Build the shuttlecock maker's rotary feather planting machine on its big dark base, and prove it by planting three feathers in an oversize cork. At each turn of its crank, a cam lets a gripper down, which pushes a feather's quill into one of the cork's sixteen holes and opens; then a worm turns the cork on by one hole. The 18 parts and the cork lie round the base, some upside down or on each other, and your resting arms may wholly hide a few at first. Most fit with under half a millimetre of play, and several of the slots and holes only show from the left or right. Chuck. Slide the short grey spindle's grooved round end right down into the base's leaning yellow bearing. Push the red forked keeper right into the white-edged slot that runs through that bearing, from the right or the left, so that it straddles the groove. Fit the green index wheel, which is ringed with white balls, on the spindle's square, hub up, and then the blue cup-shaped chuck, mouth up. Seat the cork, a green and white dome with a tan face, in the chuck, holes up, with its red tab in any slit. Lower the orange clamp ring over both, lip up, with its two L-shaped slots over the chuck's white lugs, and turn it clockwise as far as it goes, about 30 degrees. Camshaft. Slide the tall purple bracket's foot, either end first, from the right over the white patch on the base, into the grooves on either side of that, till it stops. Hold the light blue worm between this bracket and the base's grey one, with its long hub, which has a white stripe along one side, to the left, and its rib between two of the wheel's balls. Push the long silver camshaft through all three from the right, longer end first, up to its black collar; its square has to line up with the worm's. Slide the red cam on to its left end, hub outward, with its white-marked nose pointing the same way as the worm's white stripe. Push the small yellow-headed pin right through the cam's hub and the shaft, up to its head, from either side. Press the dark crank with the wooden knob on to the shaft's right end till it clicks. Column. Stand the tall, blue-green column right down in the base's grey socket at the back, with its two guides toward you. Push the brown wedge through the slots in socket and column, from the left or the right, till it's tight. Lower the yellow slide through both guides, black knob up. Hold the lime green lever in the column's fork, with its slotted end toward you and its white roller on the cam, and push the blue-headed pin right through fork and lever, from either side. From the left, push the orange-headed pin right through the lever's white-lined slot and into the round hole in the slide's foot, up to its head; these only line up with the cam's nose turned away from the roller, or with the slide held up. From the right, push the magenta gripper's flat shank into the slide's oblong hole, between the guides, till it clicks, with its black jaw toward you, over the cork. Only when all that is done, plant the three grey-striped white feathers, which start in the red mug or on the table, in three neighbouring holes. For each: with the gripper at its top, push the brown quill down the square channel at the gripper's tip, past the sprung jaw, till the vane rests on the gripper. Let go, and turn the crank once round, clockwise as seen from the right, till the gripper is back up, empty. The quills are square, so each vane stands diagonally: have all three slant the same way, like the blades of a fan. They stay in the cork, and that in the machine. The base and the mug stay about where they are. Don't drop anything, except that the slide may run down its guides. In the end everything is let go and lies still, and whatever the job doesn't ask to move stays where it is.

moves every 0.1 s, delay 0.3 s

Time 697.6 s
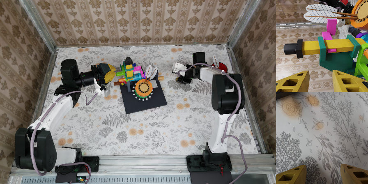C560 R551734413460579545535468588041 L471670374590515541486599494026

R519473514499529493500
R520474513499529493500
R521476511500529492500
R522477510501529492500
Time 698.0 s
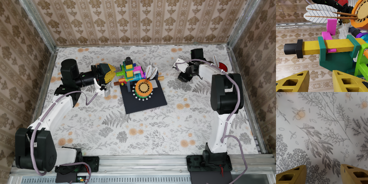C560 R557733415477586546553472580041 L471670374590515541486599494026

R522479509502530491500
R522480508502530491500
R522479508503530490500
R523477508505530490500
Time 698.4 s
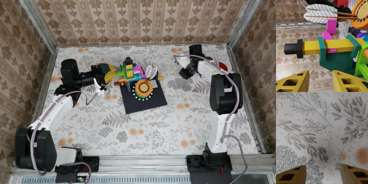C560 R563730417494588546569470566041 L471670374590515541486599494026

R523475507507530490500
R523474506508529489500
R523473506510529488500
R523471507511529488500
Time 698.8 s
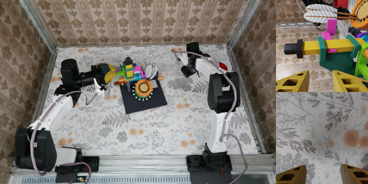C560 R569728418513589544581465547041 L471670374590515541486599494026

R522470506512528487500
R522469506513528487500
R522468505515527486500
R521467504516527486500
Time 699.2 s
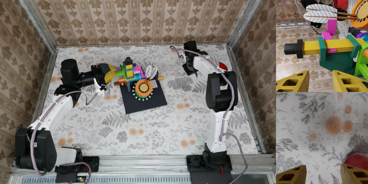C560 R575726419532585541586455525041 L471670374590515541486599494026

R521466504517526485500
R520465505519526484500
R519464505520525484500
R517464504521524483500
